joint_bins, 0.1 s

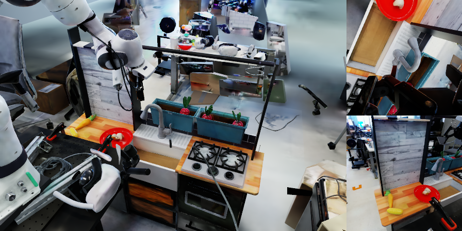R joints -19 18 3 -130 36 163 7, 580 -162 319, 35 10 -93, 77 53 35, 88. Camera -316 -713 927, 75 32 -58, 39 -92 0

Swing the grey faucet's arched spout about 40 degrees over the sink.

125 132 132 131 132 131 126 255
